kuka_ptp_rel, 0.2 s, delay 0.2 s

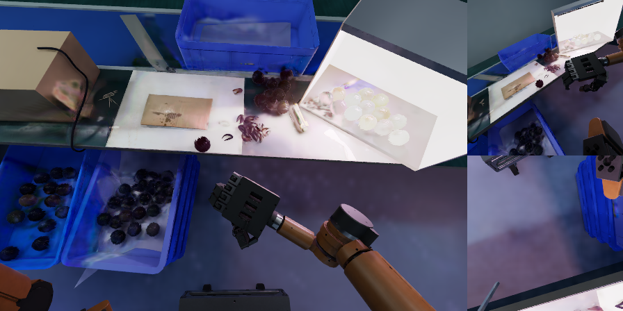R joints 10 91 86 46 -42 -55 21, 688 18 85, 16 7 -99, -90 -40 -17, 58, tips -96 -73 150, -110 -132 153, -85 -150 151, -37 -90 43, -19 -109 36. L joints -165 -70 -103 76 -107 -116 -101, 475 183 378, 57 -22 -79, -9 -97 21, 91, tips -95 65 157, -132 160 151, -109 181 149, -36 90 43, -18 109 35. Torso joints 326. Base. Head 20 45. Camera 600 16 742, 38 -2 -93, -1 -100 1

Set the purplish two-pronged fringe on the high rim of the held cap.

R: GRIP(57.5)
L: GRIP(90.9)
SET_base({forward 6.7, left -7.4, turn_left -0.03})
